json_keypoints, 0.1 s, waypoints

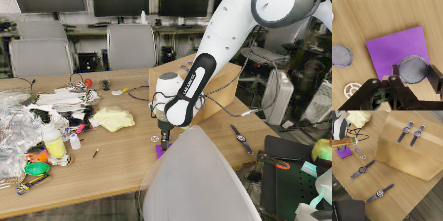R 593 -81 54, 2 1 -100, -32 95 0, 39. Camera 309 544 700, 35 -76 -55, -90 -43 3
{"arm": {"points": [590.1, -81.3, 174.4, 602.1, -108.5, 54.5, 583.0, -52.7, 54.4]}}

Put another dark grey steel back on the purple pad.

{"arm": {"points": [615.3, -93.1, 174.5, 615.7, -102.2, 54.4, 613.8, -82.2, 54.5]}}
